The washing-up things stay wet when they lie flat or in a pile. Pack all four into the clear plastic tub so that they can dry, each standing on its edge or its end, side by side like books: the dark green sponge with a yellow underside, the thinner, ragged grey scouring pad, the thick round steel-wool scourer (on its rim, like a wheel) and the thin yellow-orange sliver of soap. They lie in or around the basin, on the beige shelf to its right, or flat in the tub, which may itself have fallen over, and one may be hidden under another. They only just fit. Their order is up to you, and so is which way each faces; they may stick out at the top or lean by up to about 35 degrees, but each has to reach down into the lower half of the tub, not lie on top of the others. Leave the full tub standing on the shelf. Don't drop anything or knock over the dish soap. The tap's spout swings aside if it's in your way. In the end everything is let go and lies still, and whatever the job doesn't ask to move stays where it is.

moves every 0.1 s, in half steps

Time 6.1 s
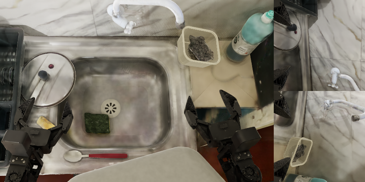C572 R558673311480525595598500520093e584649165 L447680308512530595599501488093e437650161

R497508528494504502460
R493516558486506503460
R489504576488506505460e519566599
R491490556496504504460e529538573
R492500554492504502472
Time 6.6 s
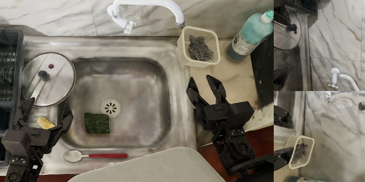C572 R557677323484535592599505515041e586659181 L447680308512530595599501488093e437650161

R491516562486506505482
R490504578488508507492
R496500554492506504500e504524580
R491498556494504504500e508516580
R493514564488506501500
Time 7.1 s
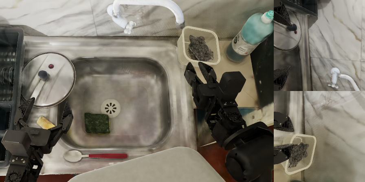C572 R556680336487544589599510509028e584667200 L447680308512530595599501488093e437650161

R491510572486506505500
R492500554492504506500
R498498546494506504500e505500562
R498508540492506502500e511496559
R498508538494502500500
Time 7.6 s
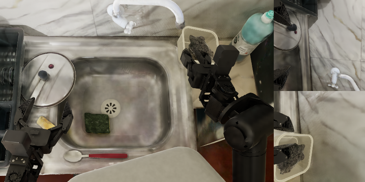C572 R554683350491552585599514503028e580669220 L447680308512530595599501488093e437650161

R495506530494502502500
R495504524494502502500
R497502520e515492529
R501502518496502502500e525490523
R501506514
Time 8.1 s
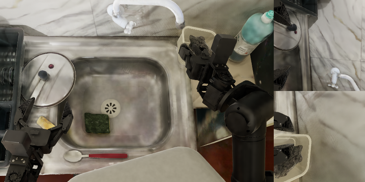C572 R553684355491556582599516500028e581668228 L447680308512530595599501488093e437650161

R497502516498502500500
R499504516496502500500
R498502510e517492517
R500500506e522492507
R502504502
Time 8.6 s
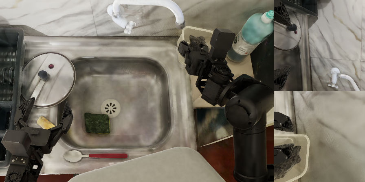C572 R553685357491557581599516499028e583667231 L447680308512530595599501488093e437650161

hold
hold
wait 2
R500504504
R500508506
R496512508
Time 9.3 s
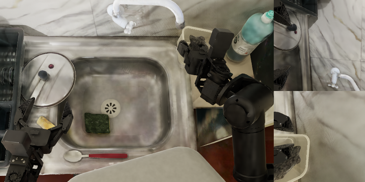C572 R553686358492557582599515499028e583666232 L447680308512530595599501488093e437650161

R496512510e520494505
R494512508e522492505
R498514508
R494514508
R496512510
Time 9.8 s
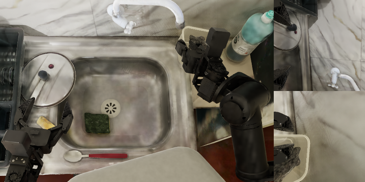C572 R552689360492557582599515499028e586665233 L447680308512530595599501488093e437650161

R496510508
R494510508e514494505
R494512510e516494507
R496514508
R496512508
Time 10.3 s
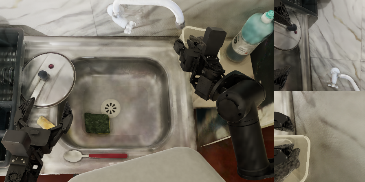C572 R551691363492557582599515499028e587664234 L447680308512530595599501488093e437650161

R496510510
R496508508
R496504502
hold
hold
hold
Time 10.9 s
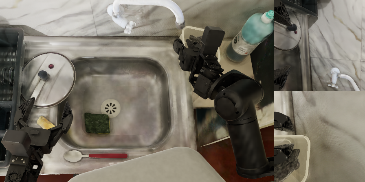C572 R551693364492557581599515499028e587664235 L447680308512530595599501488093e437650161

R496500500500498500472
R498500500500498500472
R500500500500500500481
hold
hold
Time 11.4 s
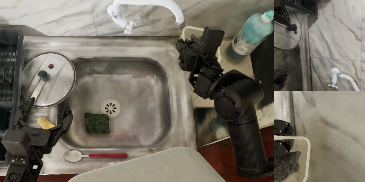C572 R550693364491557581599515500005e587664235 L447680308512530595599501488093e437650161

hold
hold
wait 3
R509476488500504498496
R517452479500508494496
R530456465500514490496
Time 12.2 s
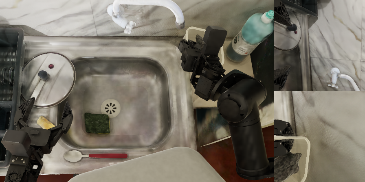C572 R554688360497558581599512495004e586665234 L447680308512530595599501488093e437650161

R540474454501518488497
R543504446497522486497
R543518446497524486497
R526518459498516490497e511502468
R520518465498514490497e513500477
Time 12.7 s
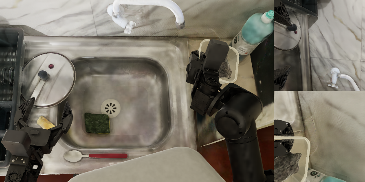C572 R564689349519559579597500476004e584667226 L447680308512530595599501488093e437650161

R522518467497516488497
R515518469496514490497
R509510480500510494497
R507510484500508494497e508498494
R505510484498508494497e510498498
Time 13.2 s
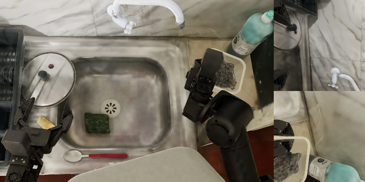C572 R569693343533558575593492465004e584668222 L447680308512530595599501488093e437650161

R505512486498508492497
R504508490500508494497
R502508490498506496497
R504508490498506496497
R504508490498506494497
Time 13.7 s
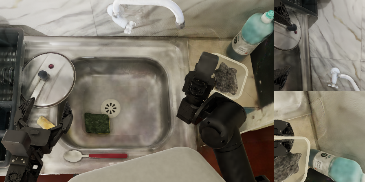C572 R571695340541557571590487459004e583668222 L447680308512530595599501488093e437650161

R502506492e506498500
R498502498e510498502
hold
hold
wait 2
R500506500
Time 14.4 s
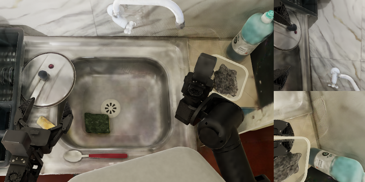C572 R571695340542557571590486458004e583668222 L447680308512530595599501488093e437650161

R500512500
R498516498
R498516498
R498518500
R500518500500502500497
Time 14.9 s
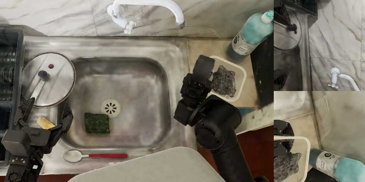C572 R571699340542556571589486457004e584668221 L447680308512530595599501488093e437650161

R498518498
R496512498
R498506498e510498500
R498506498e510496500
R500500500
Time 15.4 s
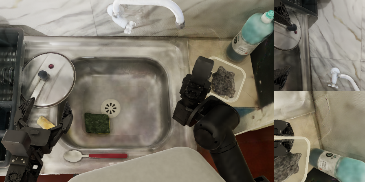C572 R571700340543556571589486457004e584668221 L447680308512530595599501488093e437650161

hold
hold
hold
R500500500500500500525
R500500500502500500525
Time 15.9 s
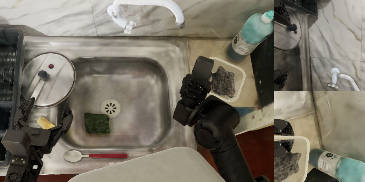C572 R571700340543556571589486457014e584668221 L447680308512530595599501488093e437650161

R500500500502500500520
R498502498500500500508
hold
hold
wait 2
R496488496
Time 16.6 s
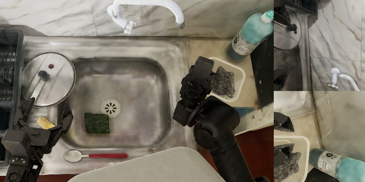C572 R571700340543556571589486457028e584668221 L447680308512530595599501488093e437650161

R494476490
R487452479
R483434469
R489454483
R498484496
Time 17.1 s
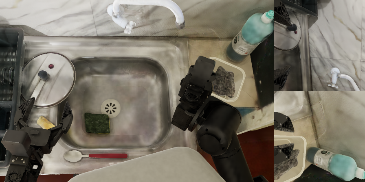C572 R567690335543556571589487457028e583668221 L447680308512530595599501488093e437650161

hold
hold
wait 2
R516502497492488500540
R528506495484476501540
R544500496482474499540
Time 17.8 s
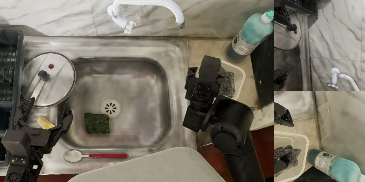C572 R569691334535561571593485467055e588667221 L447680308512530595599501488093e437650161

R542500496482472499538
R542498500484472499526e547476514
R544500498484474499516e553470518
R540502498484476499506
R538500500486480497500
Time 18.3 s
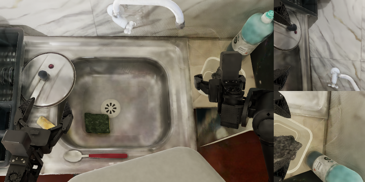C572 R578693332516574566598481497093e603659225 L447680308512530595599501488093e437650161

R528500501488484499500
R518500503494492500500e552460510
R516500501496494500500e554456506
R514508495492488498500
R516506497490488500500
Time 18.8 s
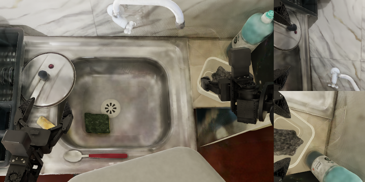C572 R582694331509578562598482509093e614650227 L447680308512530595599501488093e437650161

R516502499492488500500
R516500501494490500500e542452510
R514500501496496500500e534462506
R508502498
hold
